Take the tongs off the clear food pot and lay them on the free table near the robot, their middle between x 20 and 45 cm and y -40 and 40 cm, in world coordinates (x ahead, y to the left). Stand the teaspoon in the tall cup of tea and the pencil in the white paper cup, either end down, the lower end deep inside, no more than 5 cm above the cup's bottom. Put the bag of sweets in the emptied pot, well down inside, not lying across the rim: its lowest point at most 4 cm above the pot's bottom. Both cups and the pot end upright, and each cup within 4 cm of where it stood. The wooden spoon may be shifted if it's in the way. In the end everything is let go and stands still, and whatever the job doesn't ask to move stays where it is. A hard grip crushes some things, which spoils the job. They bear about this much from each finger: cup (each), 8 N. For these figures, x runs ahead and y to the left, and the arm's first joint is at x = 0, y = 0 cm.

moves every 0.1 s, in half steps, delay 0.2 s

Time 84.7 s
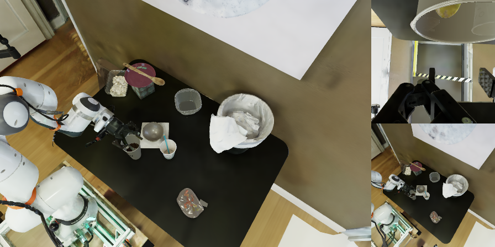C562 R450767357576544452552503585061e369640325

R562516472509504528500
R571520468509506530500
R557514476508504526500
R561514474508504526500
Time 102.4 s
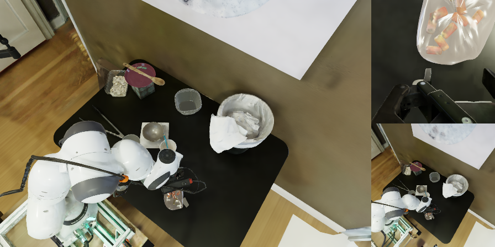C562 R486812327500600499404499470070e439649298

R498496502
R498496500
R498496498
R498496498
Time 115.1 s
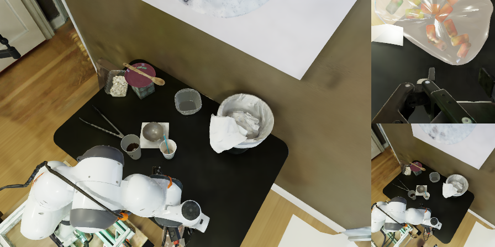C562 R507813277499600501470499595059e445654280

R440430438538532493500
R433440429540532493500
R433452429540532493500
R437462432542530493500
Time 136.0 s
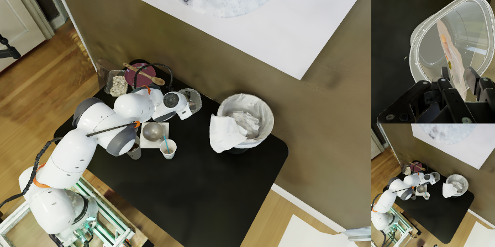C562 R509792434524584549530446579030e438672335

hold
hold
R494480491
R489464482
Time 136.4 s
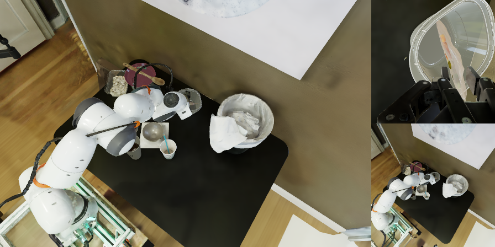C562 R509792434524584549530446578030e437671334

R485446471
R476436461
R478432453
R479432447
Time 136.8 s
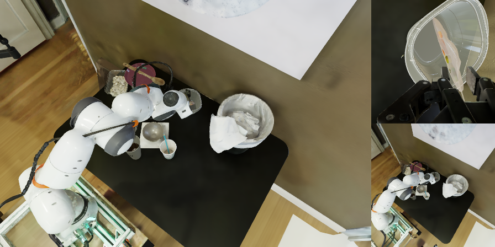C562 R509787434525583549531445578030e436668333

R488434443498498502520
R496436442498498502520
R513452437497508506517
R528466436496518509508
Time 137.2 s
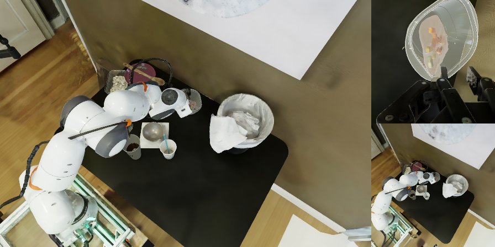C562 R509777428525584549532445577037e433660329

R544500439496526513500
R555528443495532515500
R550540460496528513500
R548560482495528515500
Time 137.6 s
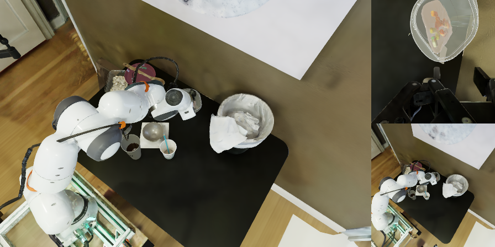C562 R515772419525586545542449575049e431655325

R548578503495528517500
R546584514495526517500
R546596527494526519500
R545606534492526521500
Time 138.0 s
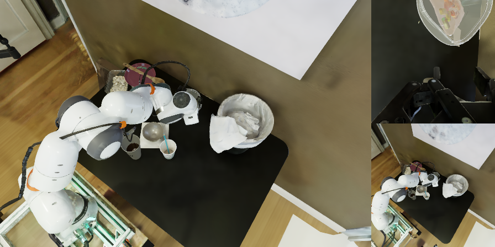C562 R520777413523589538558456569049e432658327

R540598538493522519500
R535594541493520515500
R529588540494516513500
R524580537494514511500
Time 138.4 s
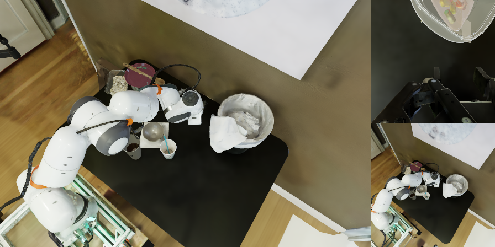C562 R524789414517593532571466562049e435667334

R523572533494512509500
R520560526495508507500
R518554524495506503500
R515548519
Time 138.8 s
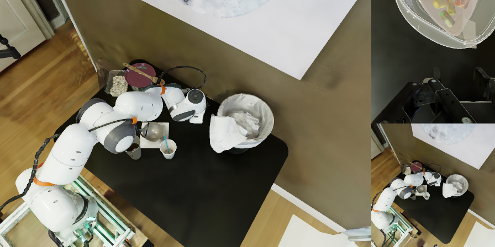C562 R526797418512595528578473557049e437677338

R511546516
R508546512498502500500
R508546510
R508546510
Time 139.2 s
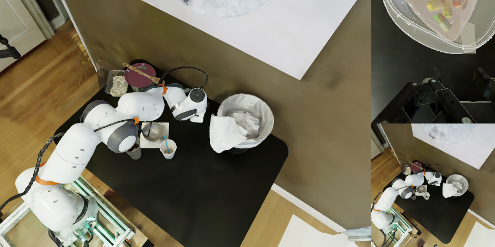C562 R527800420511596527580475555049e438682340

R509540508
R507534505
R508528503
R506526503
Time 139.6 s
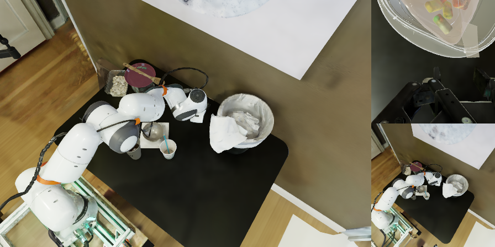C562 R527803421511596527581476554049e438684341

R506524501
R504526501
R504524501
R504518501
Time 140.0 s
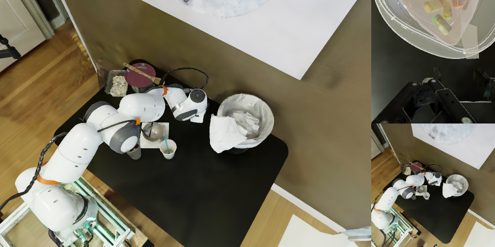C562 R527804422511596527581476554049e439685341

R506508501
R506500501
R504496501
R502494498
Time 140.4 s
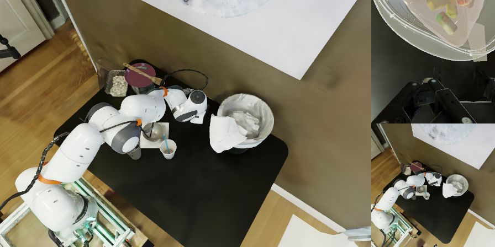C562 R527807422511596526580476554049e439688342

R500496498
hold
hold
hold
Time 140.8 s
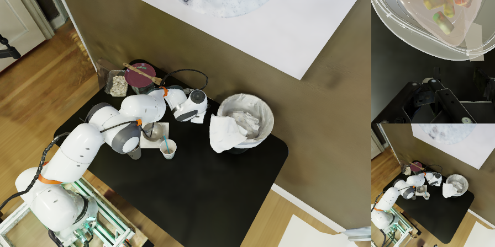C562 R528807422512596526580476555049e439688342

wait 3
R490498508
R484500520500498502500
R476500530
R473500540
R469500547500496502500
R469500549
R471502550
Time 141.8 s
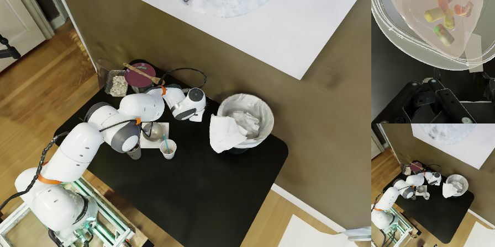C562 R526806425512596526580475555049e438688343

R471506548498496502500
R471508546
R473510546
R473510546498496502500
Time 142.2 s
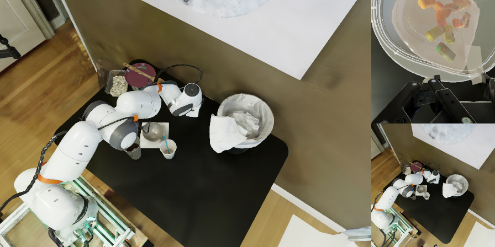C562 R521805432512596527579475556049e436689345

R473510546
R474510544496496499500
R476510542
R485510530
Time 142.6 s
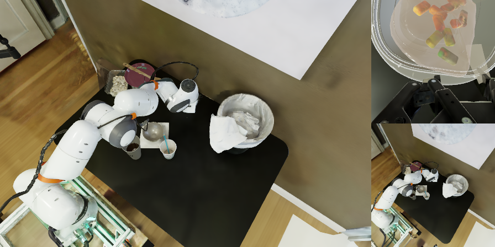C562 R517805438511596527578475557049e434690347

R491510519
R507500497498498502538
R518492481497498504538
R516462468497498504536
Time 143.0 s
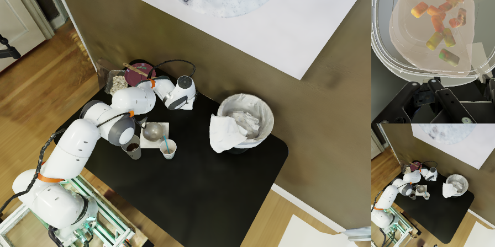C562 R514805442512596526577474558051e432692349

R509436459499498504526
R494402452499496504517
R476382443497494506508
R451374432497492508500
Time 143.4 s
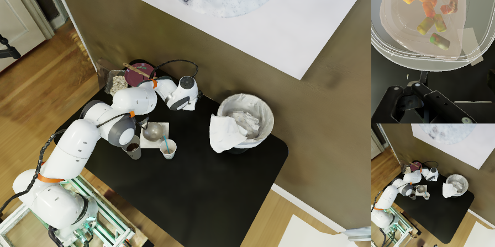C562 R519801439514595526578473556084e433689348

R433376423497492508500
R418386416495492507500
R408394412495492507500
R411410419495492505500
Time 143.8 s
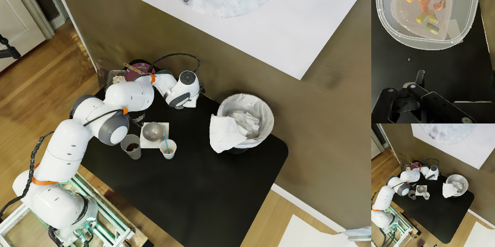C562 R518784433514595527579472555087e430674343

R420424427495492505500
R439452444497492504500
R456474462498492502500
R472490475498492502500
